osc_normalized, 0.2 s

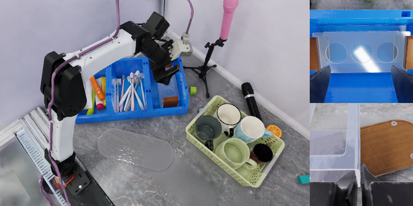R 295 -403 67, 91 34 -22, 34 -94 -2, 4. L 496 300 137, 47 -37 -80, -60 -80 1, 82. Camera 145 -3 767, 32 33 -89, 73 -69 0

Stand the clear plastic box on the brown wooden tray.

[-0.002, 0.004, -0.001, 0.000, 0.000, 0.000, 1.00, 0.000, 0.000, 0.000, 0.000, 0.000, 0.000, -0.96]
